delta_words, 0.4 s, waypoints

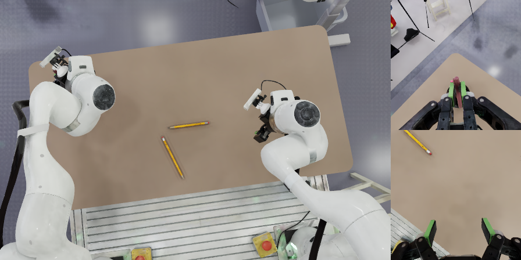R 240 1328 242, -14 98 10, 60 0 80, 80. L -449 1253 394, -60 69 40, 59 5 80, 9. Camera 1494, 0 99 16, 100 0 0

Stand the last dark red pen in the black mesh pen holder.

R right 0 tipaway 0 open 1 L left 20 down 35 away 2 tipaway 8 ccw 4 tipleft 6 close 8
